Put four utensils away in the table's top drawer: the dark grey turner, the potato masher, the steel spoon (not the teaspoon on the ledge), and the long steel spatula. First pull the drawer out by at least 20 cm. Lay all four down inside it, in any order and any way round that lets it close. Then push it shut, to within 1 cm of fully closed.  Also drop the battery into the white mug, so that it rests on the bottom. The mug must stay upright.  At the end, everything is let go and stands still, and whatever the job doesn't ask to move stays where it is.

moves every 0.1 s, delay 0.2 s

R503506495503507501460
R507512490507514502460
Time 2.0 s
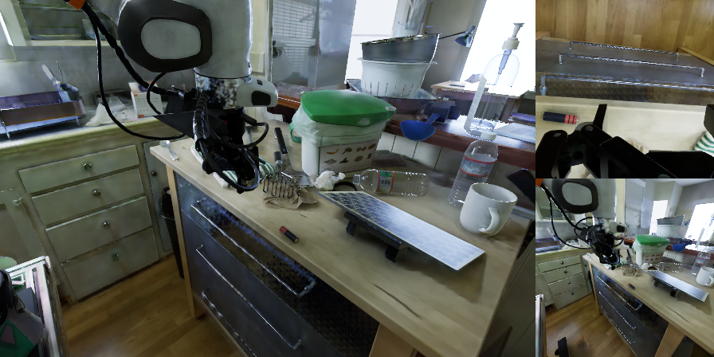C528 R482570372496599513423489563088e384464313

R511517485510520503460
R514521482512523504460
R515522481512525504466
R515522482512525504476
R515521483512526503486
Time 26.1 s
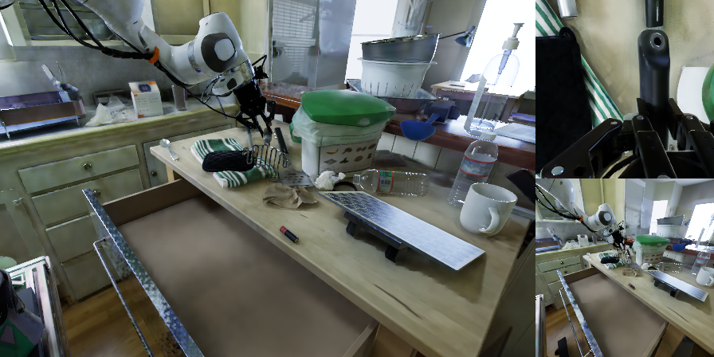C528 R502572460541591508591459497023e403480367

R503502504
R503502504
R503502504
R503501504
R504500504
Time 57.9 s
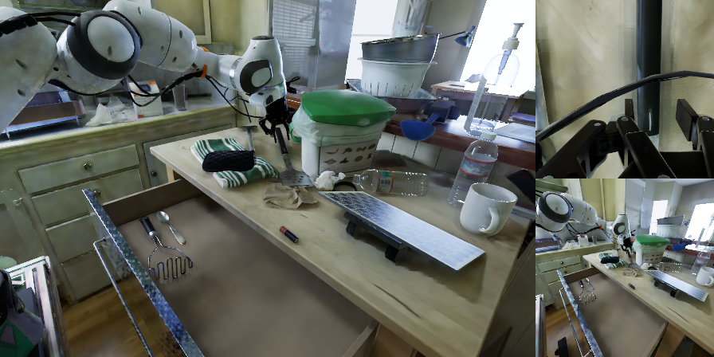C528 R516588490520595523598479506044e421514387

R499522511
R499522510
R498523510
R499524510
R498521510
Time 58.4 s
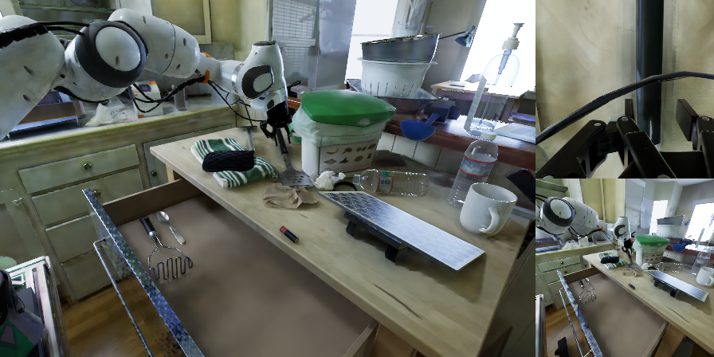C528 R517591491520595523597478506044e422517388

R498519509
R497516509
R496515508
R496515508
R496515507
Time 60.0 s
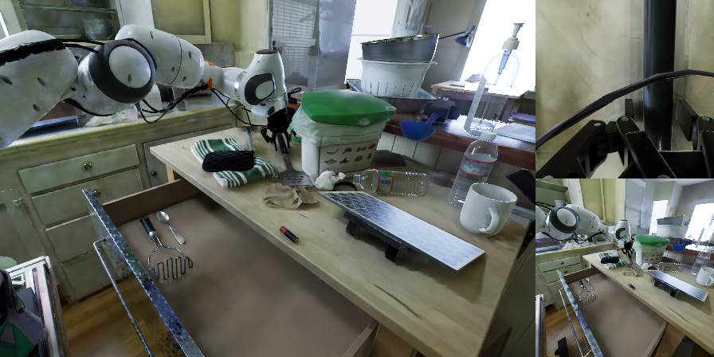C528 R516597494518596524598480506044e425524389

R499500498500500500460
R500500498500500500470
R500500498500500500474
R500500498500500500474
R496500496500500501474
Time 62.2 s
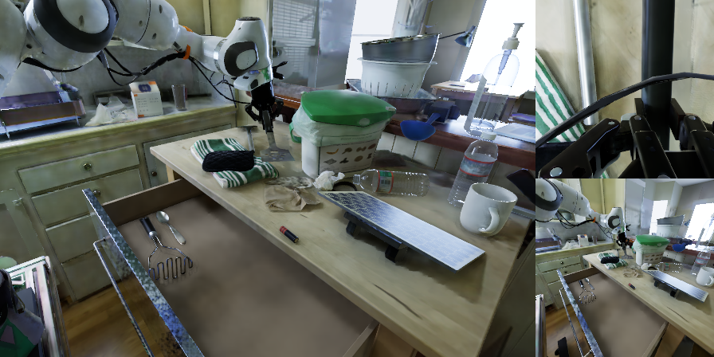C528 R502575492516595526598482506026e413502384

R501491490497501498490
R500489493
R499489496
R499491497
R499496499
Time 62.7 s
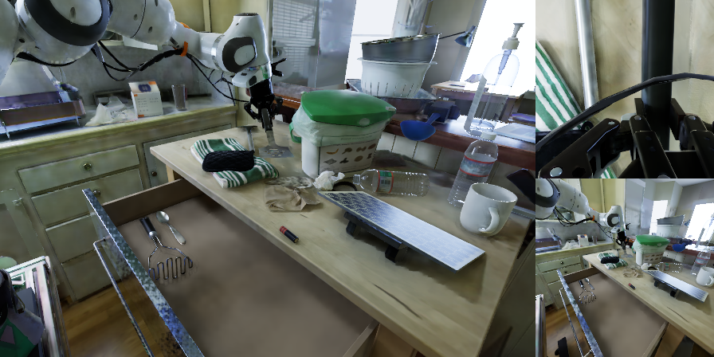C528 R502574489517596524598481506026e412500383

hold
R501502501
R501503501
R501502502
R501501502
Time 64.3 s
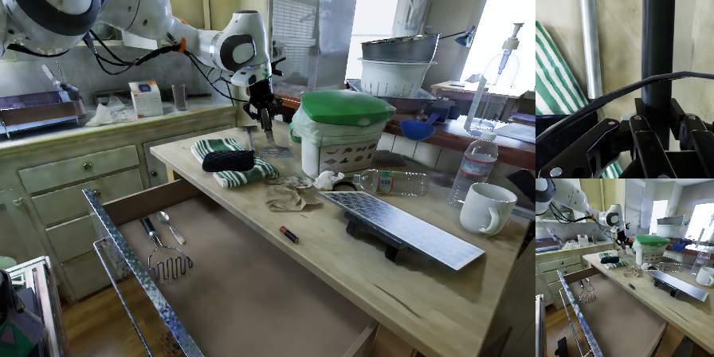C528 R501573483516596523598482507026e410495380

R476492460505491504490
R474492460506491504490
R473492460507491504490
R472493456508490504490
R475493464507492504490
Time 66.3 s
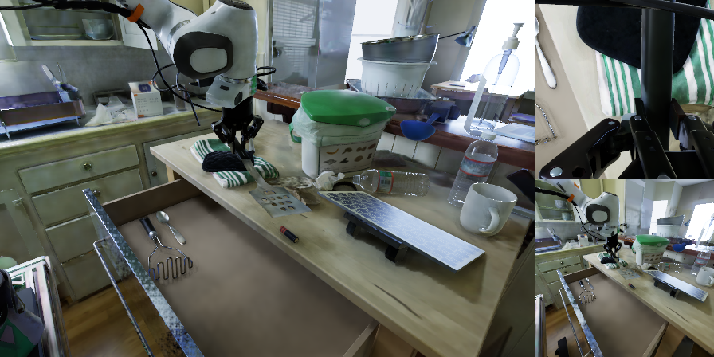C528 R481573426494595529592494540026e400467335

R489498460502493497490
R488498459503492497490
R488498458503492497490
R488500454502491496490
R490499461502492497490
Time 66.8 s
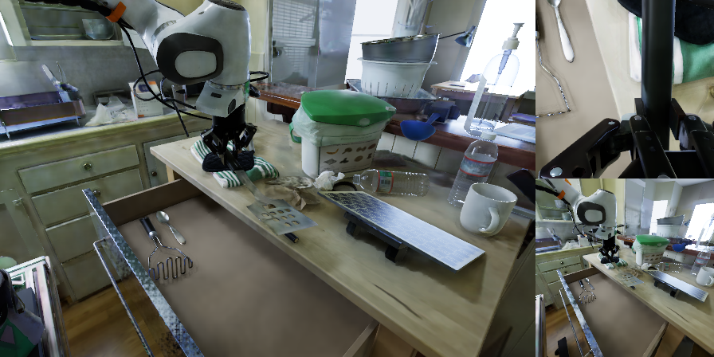C528 R478575411492596527588494547026e397465324

R489498460502492497490
R488498459502491497490
R486500454502491497490
R488499461502492498490
R487503461502491498490
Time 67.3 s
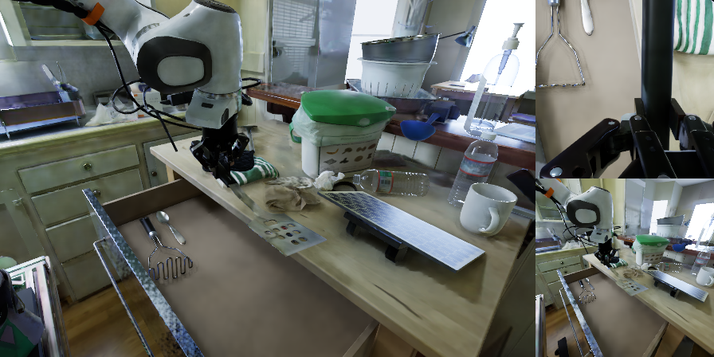C528 R475577396492597524583493555026e393465314

R487506461502490498490
R486511457501489498490
R488509465501491498490e482503480
R491517472501493500490e491501492
R494525479500495501490
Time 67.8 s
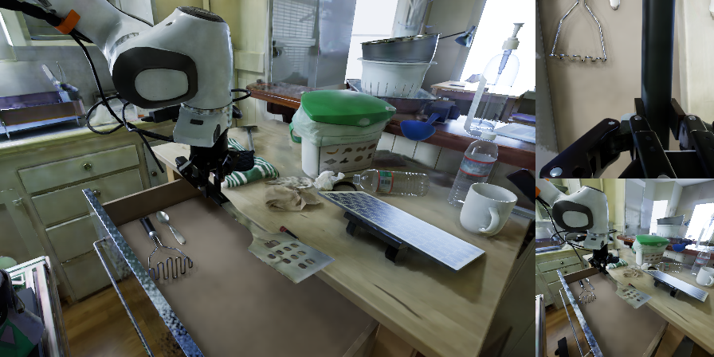C528 R471582382491597521578493563026e389465306

R496535481499496501490
R501531487
R506537492500499500490
R509540499500499501490
R510546503500500502490
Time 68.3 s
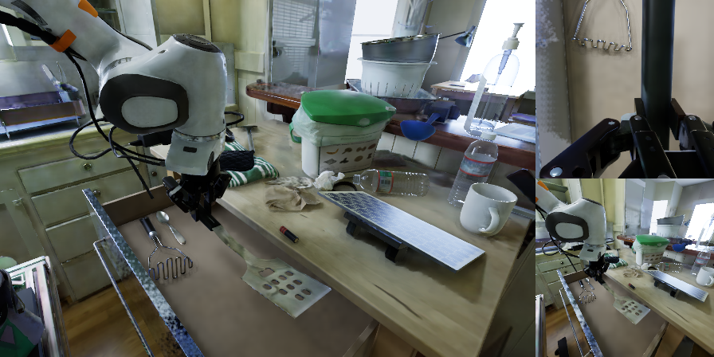C528 R467592373488598518575497567026e390465307

R510537504
R512540504498499500490
R515541504498499500490
R516539505498499500490
R519544504
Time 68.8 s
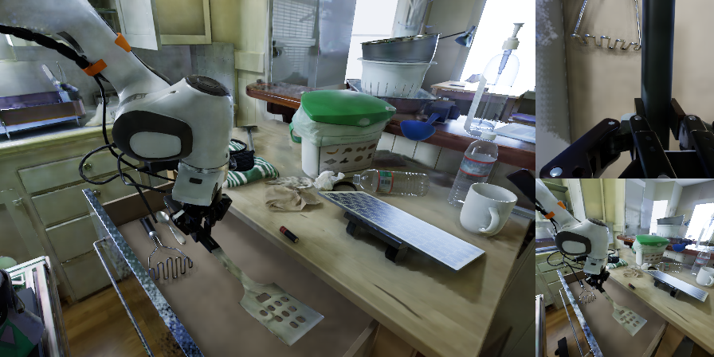C528 R466606373483597517575501567026e398465319

R521548504
R521544504498500497490
R523543506502499492490
R525541509506499488490
R522530506506499489490
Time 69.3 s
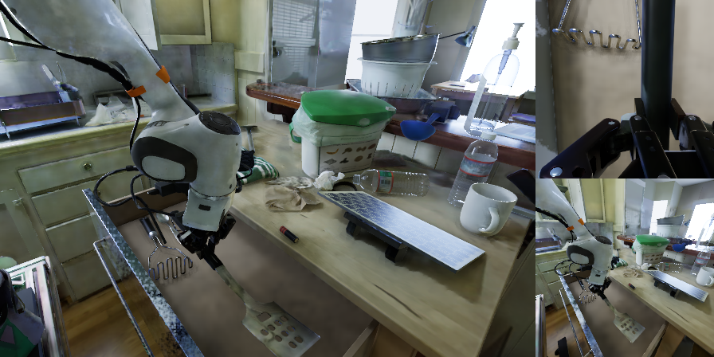C528 R467620375481597516575503566026e405469339

R519528501504499492490
R518525499502500494490
R517523500502500495490
R516521499501500496490
R514519498501500496490
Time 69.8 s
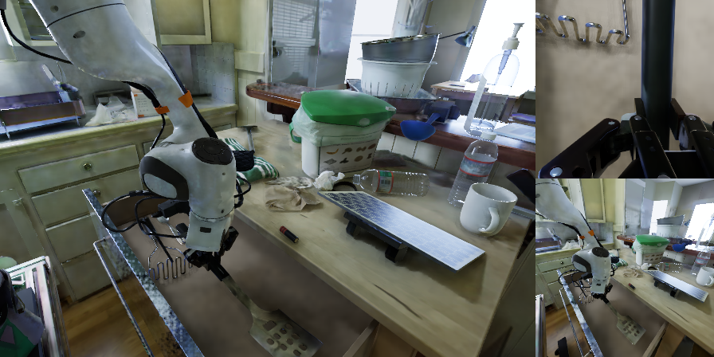C528 R469631377488597522574494567026e411474351

R514517498500500496490
R513515498500500496490
R513511498500500496490
R512510498500500496490
R512510498500501496490
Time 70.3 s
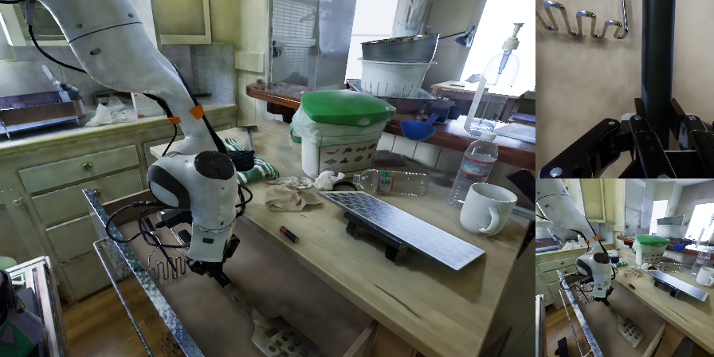C528 R470637378488597522574494567026e415478356

R512511497501501496490
R511510497500501496490
R511507496500500497490
R511505497500500497490
R511503498500500496490
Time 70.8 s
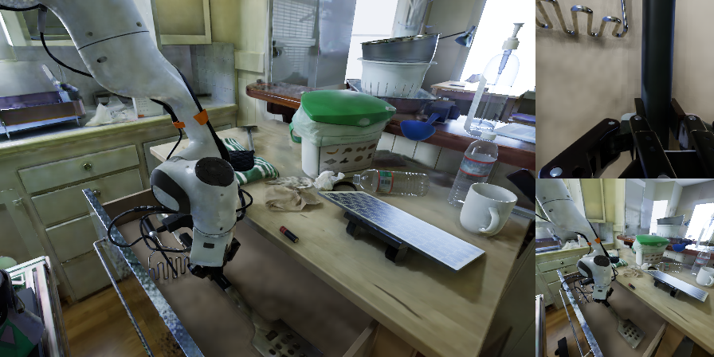C528 R470640378489597522574493567026e416480358

R511502498501500496490
R510501497501501497490
R509501497
R506501497
R503501499
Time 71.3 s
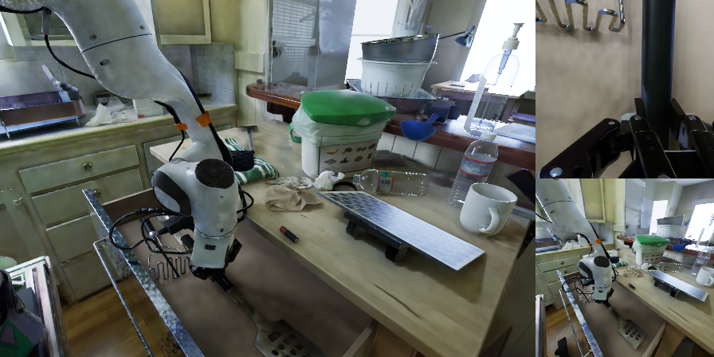C528 R472641378490597523574492567026e417481359

hold
hold
hold
hold
hold
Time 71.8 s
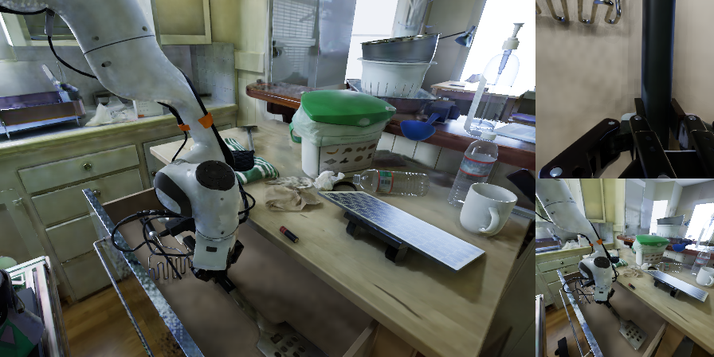C528 R473641377491597523574491566026e418481359

hold
R500499500499500500517
R500499500499500500517
R500499500500500500517
R499499500500500500509
R496484497
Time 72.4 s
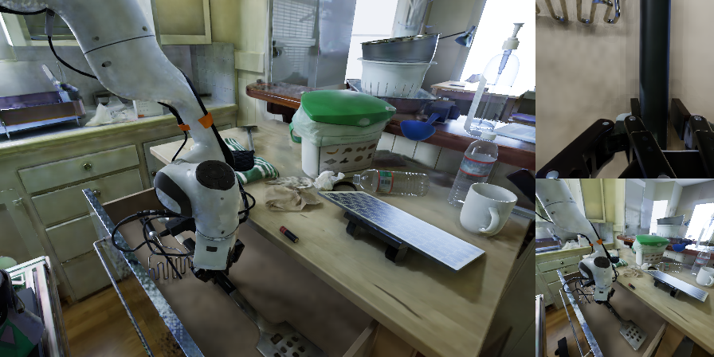C528 R474641377492597523574491566038e418481359

R493468495
R489448491
R482432489
R474425491
R468424493503501501500
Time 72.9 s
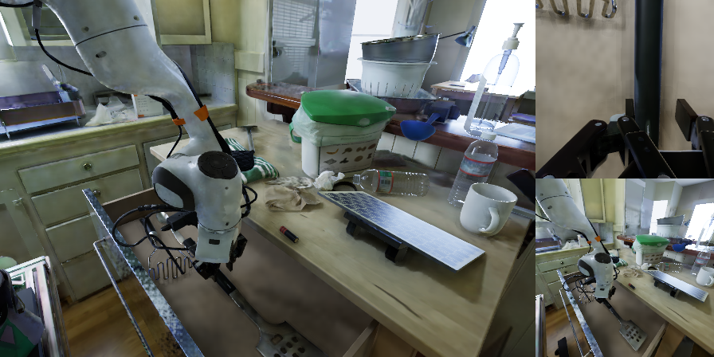C528 R475635376492598520573492567043e414478354

R462426502505504502500
R458428509506506502500
R454427520507508503500
R453425524506510504500
R458428534505511504500
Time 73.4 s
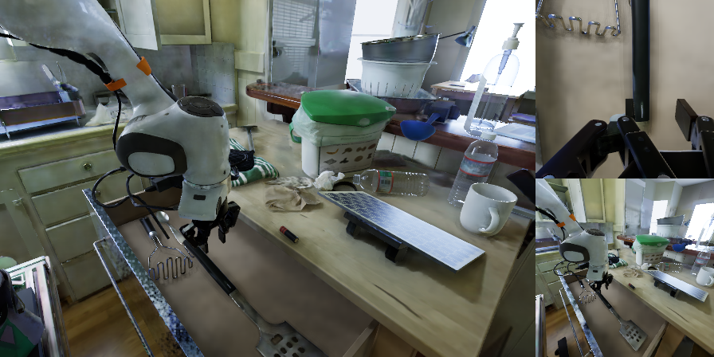C528 R471610376495598520575491565043e400466327

R463433540504512503500
R473451540502511503500
R482468538500509503500
R491480536499508504500
R495489527498506504500
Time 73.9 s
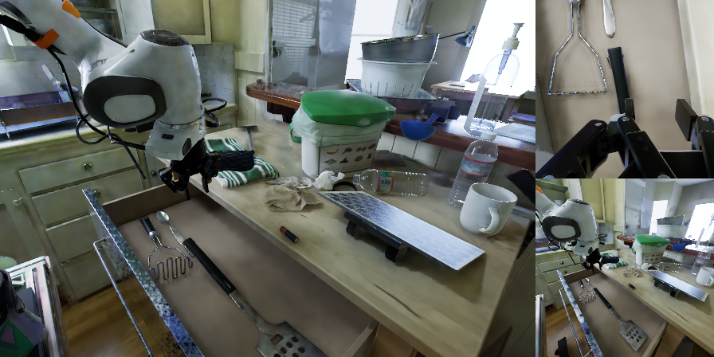C528 R460586393497596529583486554043e385465307

R498495532498506505500
R501499537498506505500
R504501544498507505500
R504503538497506504500
R506505541498506504500
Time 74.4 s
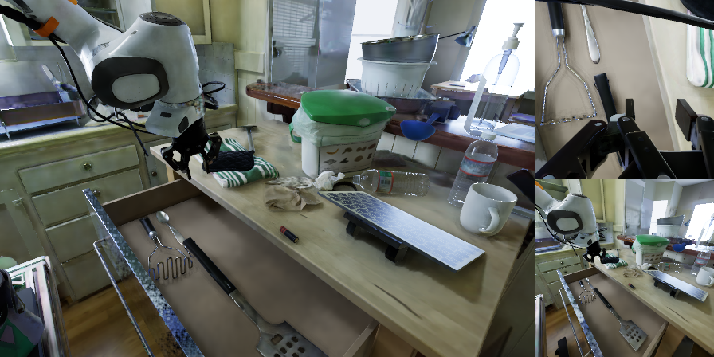C528 R459580405499595531587486547043e386465310

R508505543498506504500
R509504548499507503500
R508504540499506503500
R508505542499506502500
R509505544499507502500
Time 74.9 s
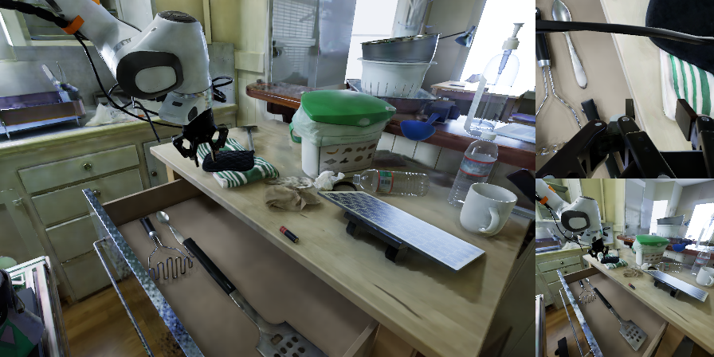C528 R461579420498595531590488541043e391464321

R510504549499508502500
R508504542499506502500
R509505543499506503500
R510505545500507503500
R511504549500508503500
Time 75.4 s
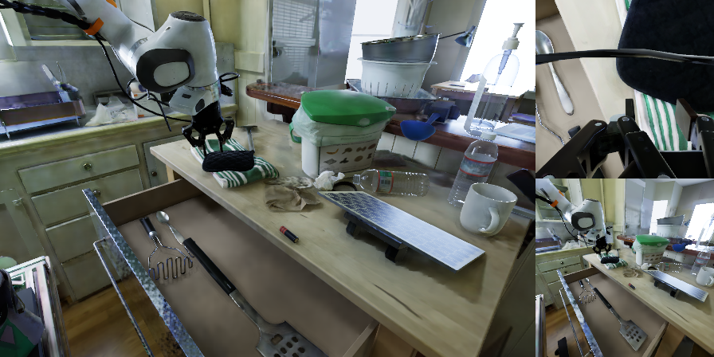C528 R463578435500595532593488535043e395465332

R508505541499506502500
R508506543499506502500
R509506545499507503500
R510504549500508503500
R508505541499506503500
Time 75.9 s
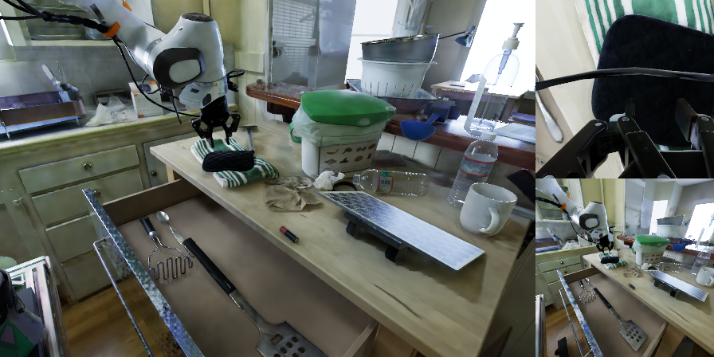C528 R466577449502594533595488528043e398468343

R508506542499506503500
R509506544499507503500
R510505548499508504500
R508506540499507504500
R508507541498505504500
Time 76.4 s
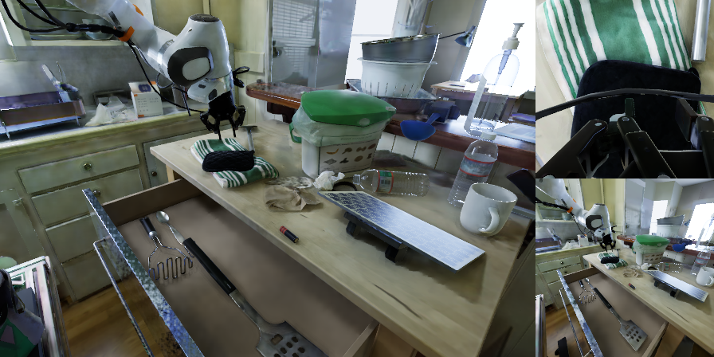C528 R470576465505593536597487521043e401472353

R509508542498504504500
R511507547497503504500
R509507540497502504500
R510509542497502503500
R512510543497503503500
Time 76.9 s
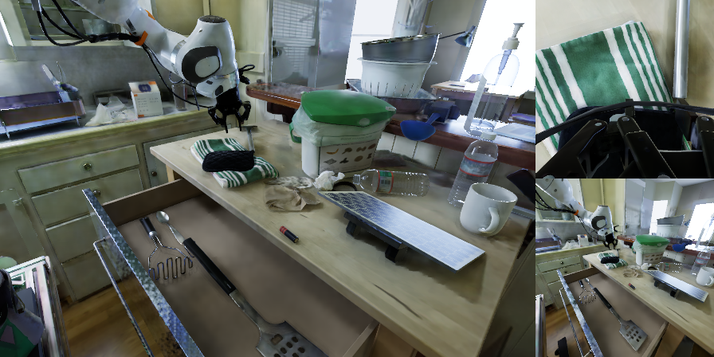C528 R473575480506593537598488515043e404479364

R513510547498503503500e520539536
R511509538497503503500e518534530
R514510539497502503500
R518511539497503503500
R520510538497503502500
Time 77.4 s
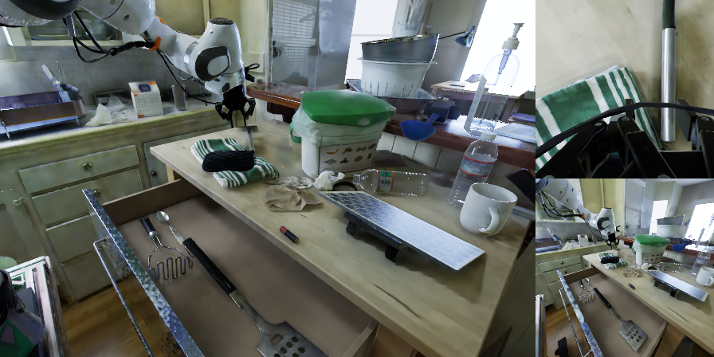C528 R476576495506593538599489513043e408488374

R520514539496503502500
R519518539496502501500
R516526533496502501500
R513533526497501501500
R511535517497501501500
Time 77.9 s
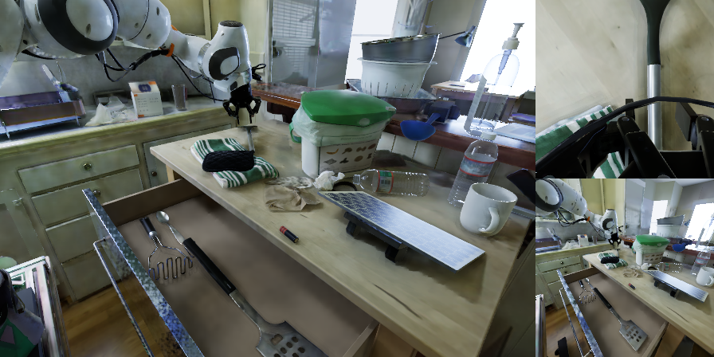C528 R480577509505593538599490511043e413501383

R509532511497501501500
R507528508497501501500
R505524506497501501500
R504522505497501501500
R504521504497501501500
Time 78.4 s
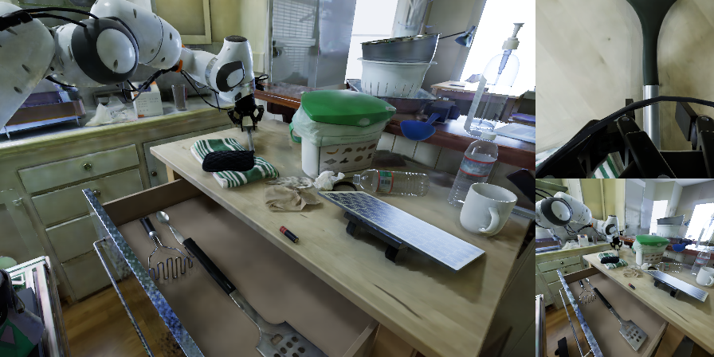C528 R483587515506593537599490510043e416513389

R503519502497501502500
R503515500497501502500
R503514499497501502500
R503514499496501502500
R502515499496501502500
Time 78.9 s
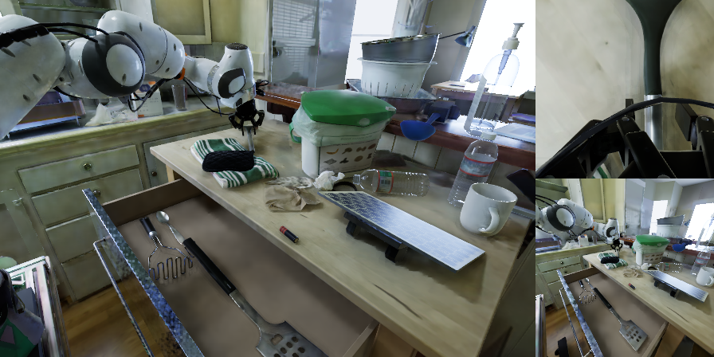C528 R483592518506592538599490510043e417519391

R502517499496501501500
R502515498497501501500
R502512497497500501500
R502509496497500501500
R502507496497501501500
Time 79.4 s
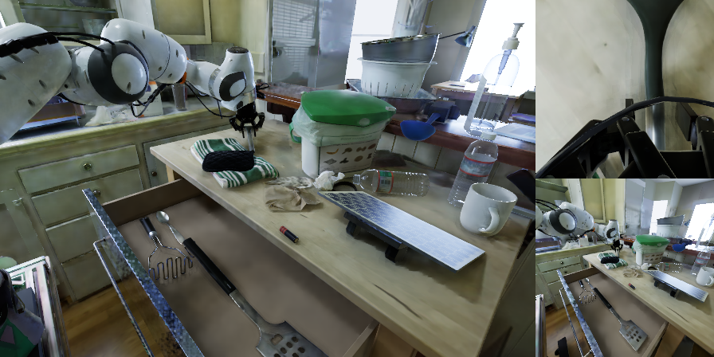C528 R483594519506593537599490510043e418522392

R502507496497501501500
R501507495497501501500
R501507496497500501500
R501505497
R500502499
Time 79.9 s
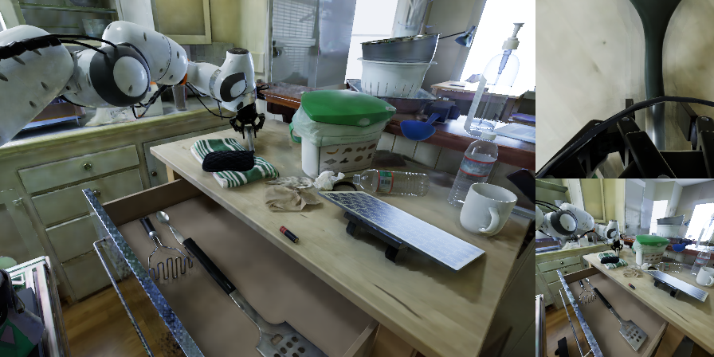C528 R484595518506593536599490510043e418523392

R500500500
hold
hold
hold
hold
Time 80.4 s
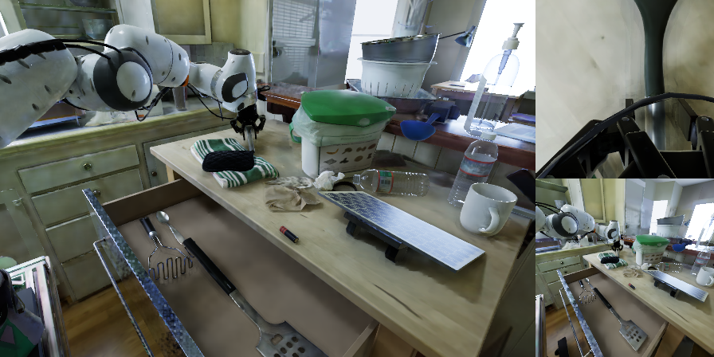C528 R484596518505594535599491510043e419525392

hold
R499500499500500500460
R499500499500500500460
R499500499500500500461
R499500499500500500471
R499500499500500500481
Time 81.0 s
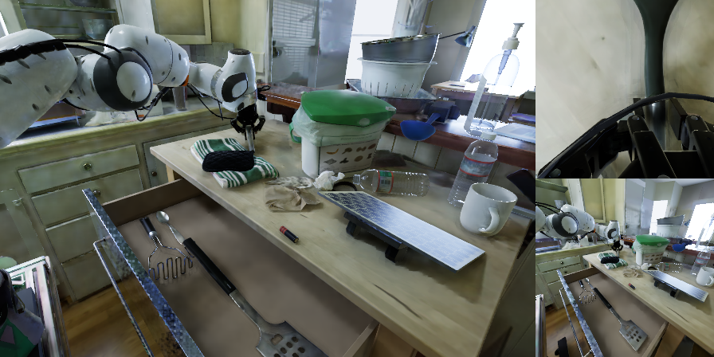C528 R484596518505594535599491510024e419525392

R499500499500500500483
R501488501500500500483
R502476504500500500483
R500464504
R499455504
R491454496
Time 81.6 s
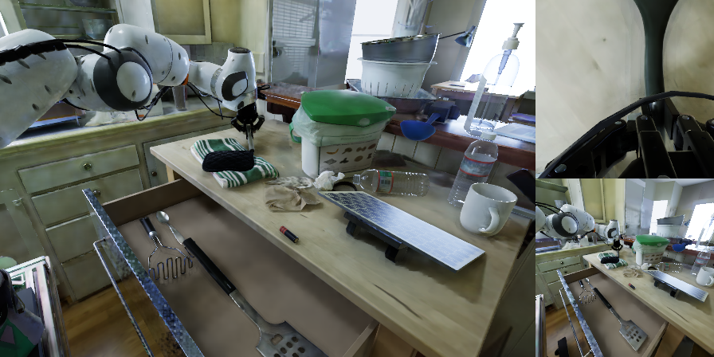C528 R483594518505594535599491510018e419525392

R482455487
R474458480
R468460475
R476471477
R486483480
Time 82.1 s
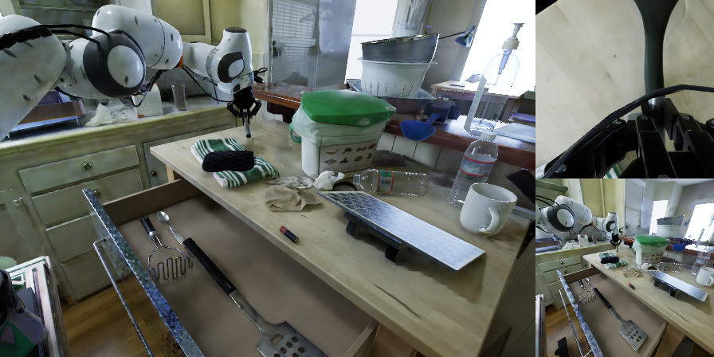C528 R479580519504593536599492511018e417517390

R496493484
R503499488
R505500492
R502500494
R499500496
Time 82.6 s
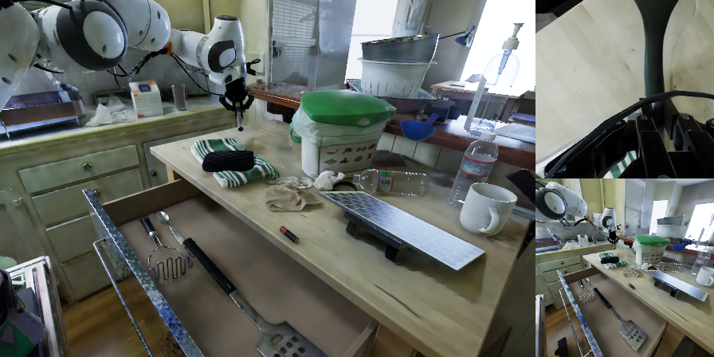C528 R474574515504594535599492511018e413506387

R498500498
hold
hold
R501501501
R501501502
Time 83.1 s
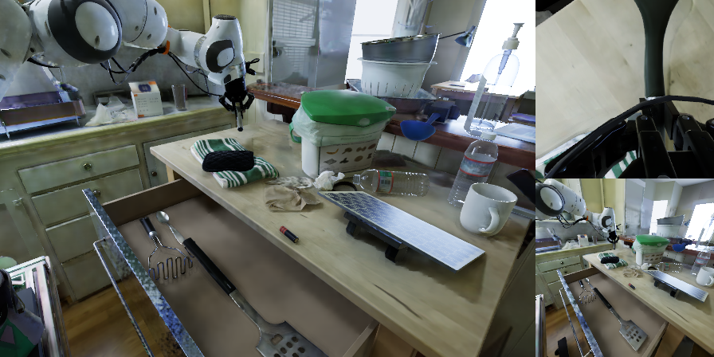C528 R474574513505594535599491510018e412503386

R501501502
R501501502
R501500502
R501501502
R501500502
R504500488500498501490
R507500473500497501490
R507500472500497501490
R506499461500495502490
R503496455500494503490
R501496449500493503490
R497496457501494503490
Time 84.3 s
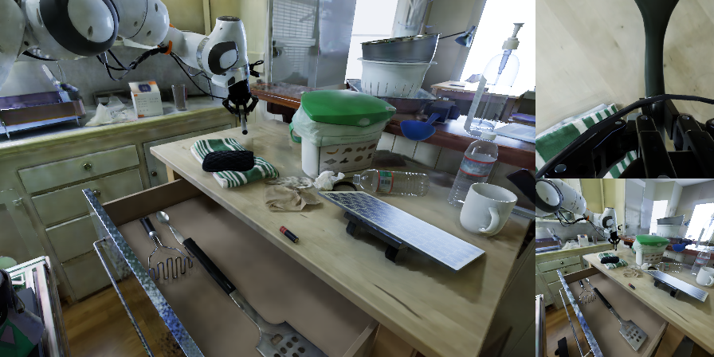C528 R479575506506594534599490511018e412499382

R496496456501493504490
R495496454501493504490
R496497450501492504490
R495496460502494504490
R495496459502494504490
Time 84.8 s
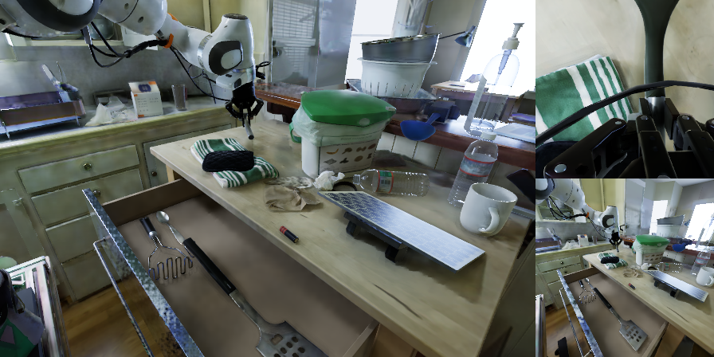C528 R483575491503595532598491517018e412490374

R495495458502493503490
R497496453502492503490
R496496462502493503490
R497495460503494503490
R496495459503493503490
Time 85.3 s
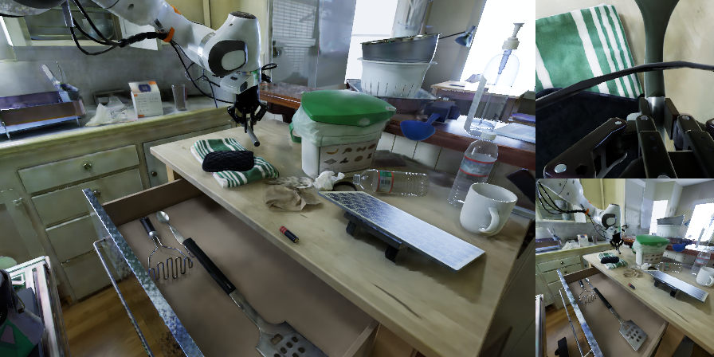C528 R486575475499595531597493523018e412483366

R497495455502493503490
R496495463502494503490
R496494462502494503490
R495494460502493503490
R496495455502492504490
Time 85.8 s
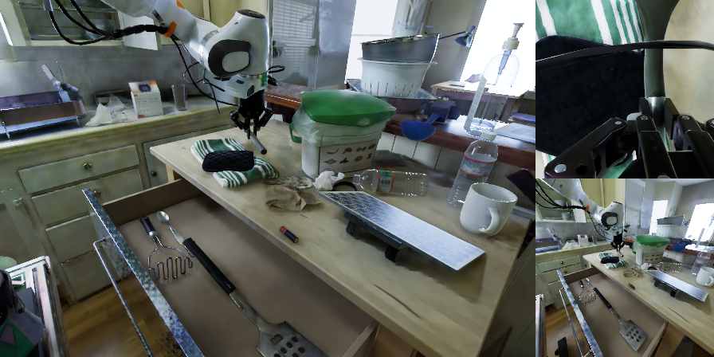C528 R489575461497595531596494528018e411478358

R495495462502493504490
R494494459502493504490
R493494457501493504490
R493494453501492504490
R492494461501494504490
